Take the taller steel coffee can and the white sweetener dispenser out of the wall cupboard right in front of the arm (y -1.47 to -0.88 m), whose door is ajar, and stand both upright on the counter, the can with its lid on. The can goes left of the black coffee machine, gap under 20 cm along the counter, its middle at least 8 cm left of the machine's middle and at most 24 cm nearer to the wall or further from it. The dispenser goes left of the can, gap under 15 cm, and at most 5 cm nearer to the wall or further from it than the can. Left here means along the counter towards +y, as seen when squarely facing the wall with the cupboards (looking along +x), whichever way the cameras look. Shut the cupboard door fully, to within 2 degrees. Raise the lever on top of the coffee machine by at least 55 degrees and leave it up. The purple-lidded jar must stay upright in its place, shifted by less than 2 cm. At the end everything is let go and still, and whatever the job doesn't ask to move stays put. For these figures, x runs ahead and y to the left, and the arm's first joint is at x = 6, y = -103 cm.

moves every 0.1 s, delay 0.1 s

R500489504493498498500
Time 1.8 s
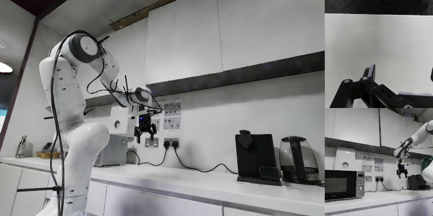C485 R474493483508600494413510548088e409412384

R501478509485497495500
R501467513478495493500
R503462518475495492500
R504461521473496492494
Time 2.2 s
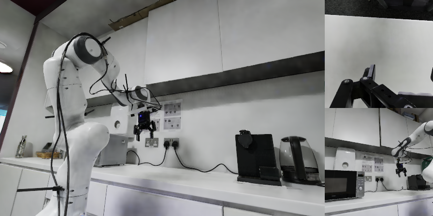C485 R473487484512598483411519542088e411411389

R506461522473496492494
R506460523473496492494
R505460523473496492500
R505459523473497492500
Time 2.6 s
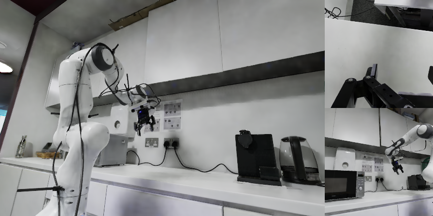C485 R474477488522589460411535529081e417409404

R504459523473497491500
R504459524474496492500
R503459525474496492500
R503458525474495493495
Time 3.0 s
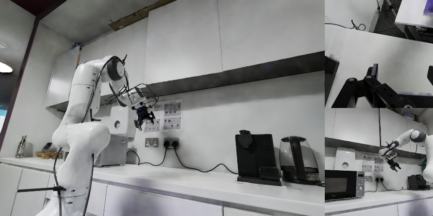C485 R475466492532573440414549514080e424412421

R503458525474495493495
R502458524474496493494
R501459524474496494500
R500459524474496494500
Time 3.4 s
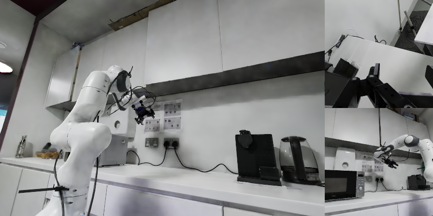C485 R476454497542552425419558494073e428418437

R499460524475497494500
R497461523475497494500
R496461522476497494500
R496461521476497494494
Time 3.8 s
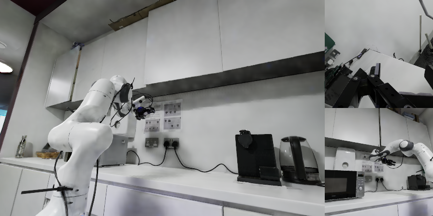C485 R477442503550527418425560473072e428426450

R496461520476498494495
R496461518476498494494
R496461517475498494500
R496460517475497493500
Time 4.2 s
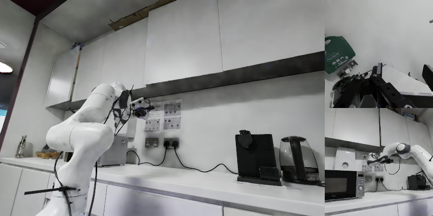C485 R477431509556502417431557455066e425431457

R495459516475497492500
R496459515474496492500
R497459516473495492500
R499458516472494492495
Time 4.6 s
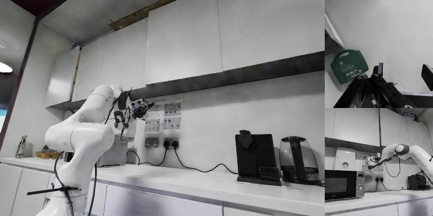C485 R476419516558476422437548438065e423433458

R500456515472494492495
R500454513472493492495
R500452512472493493500
R500453511471493493500
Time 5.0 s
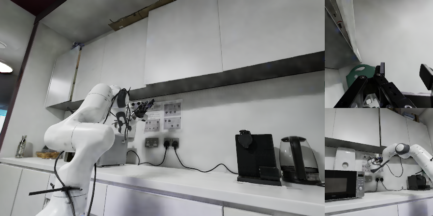C485 R477408522559453434444535425058e422430455

R499453511471493492500
R499455511471493492500
R499456511471493492500
R498458511471493492494
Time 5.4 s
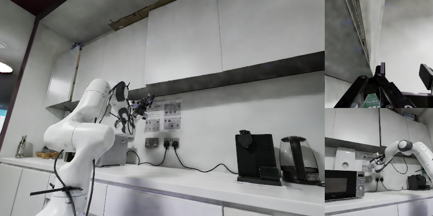C485 R477397527558436450451521416058e422424449

R497458510471494493494
R497471504478495495500
R496482499485497497500
R495492496491498499500
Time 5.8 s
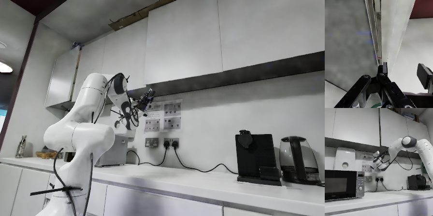C485 R478386532556423468456505410052e422419439

R495496497494499499500
R495497498496499499500
R496496499496499499500
R497496498
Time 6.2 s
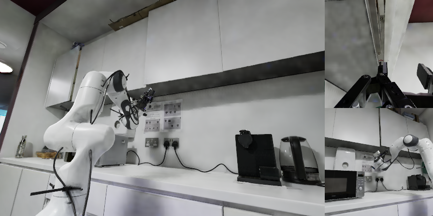C485 R477386531556422472457501410052e422417436

R498496498
R499497498
hold
hold
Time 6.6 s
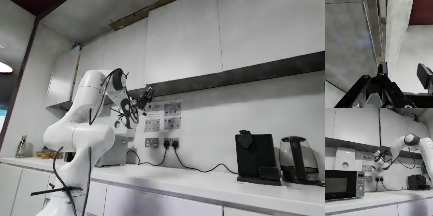C485 R476385531556421475457499410052e422416434

hold
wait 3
R501481502
R502462504502501499500
R503450503
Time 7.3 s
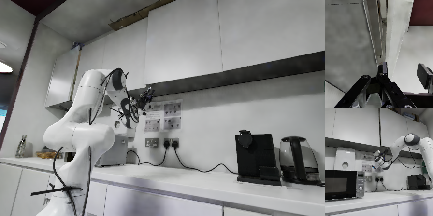C485 R476383531555420475457498410052e422416433

R503446501
R503459500502500501475
R503473501502500501475
R502486494502499500480
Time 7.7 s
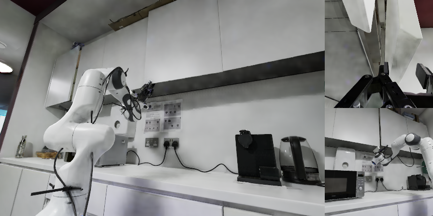C485 R477368531555421474457500410038e422415431

R501494487503499500490
R500496472504499499500
R499498460506498498500
R499500449507497498505
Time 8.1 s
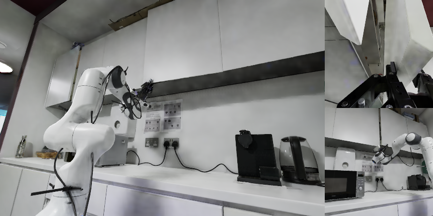C485 R477366529555421473458501409029e422414429

R499502442508496497505
R500502446507496497500
R502504444507496497500
R504504443508496497500
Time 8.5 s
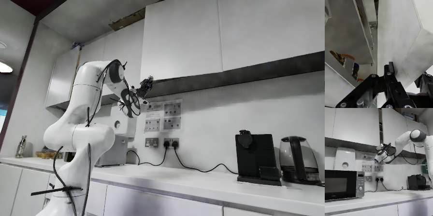C485 R476365516554421471460506409034e422411420

R504505441508496497500
R504505453507497497500
R505505452507497497509
R507504450508496496509
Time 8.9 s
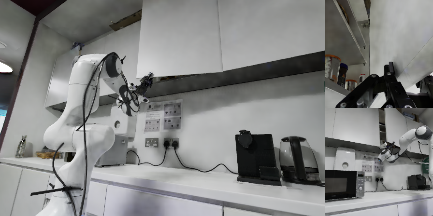C485 R477365503553421468462512408035e422409409

R509504446508496496506
R507503454507496496500
R509502452508496496500
R511501449508496495500
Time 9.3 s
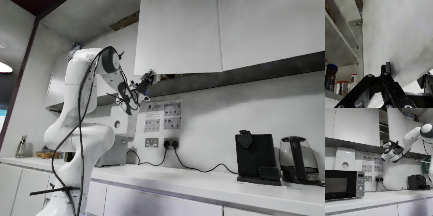C485 R480366492552422466465517408043e422409399

R512500446509495494500
R509500456508496495500
R510499455508496494508
R512499455508495494508
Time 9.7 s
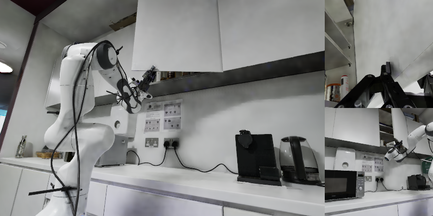C485 R484366479551423463469524408044e421410390

R515498452509494493506
R511498463507495494500
R513497463507495493500
R516497463507494493500
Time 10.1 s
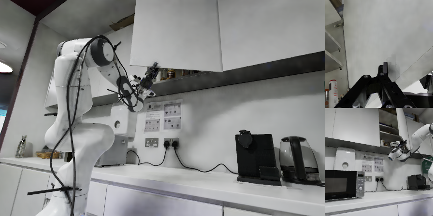C485 R489366467549423459473532409051e421411382

R520497460508493492500
R524496458509492491508
R526495457510491491508
R526495458510491491505
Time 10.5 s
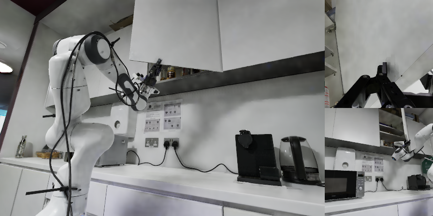C485 R496365456547423456481540410059e420413376

R527494460510490490500
R528494460510490489500
R527494463510490490500
R529494465510490489505
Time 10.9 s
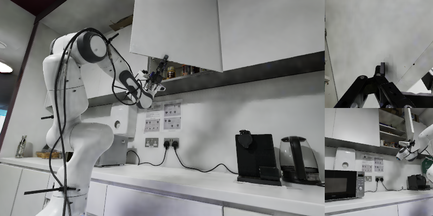C485 R504365446545424453491548413059e420414372

R531493466511489488505e491500502
R528492471510490488500e491498506
R531490472510489488500
R534488475510489487500
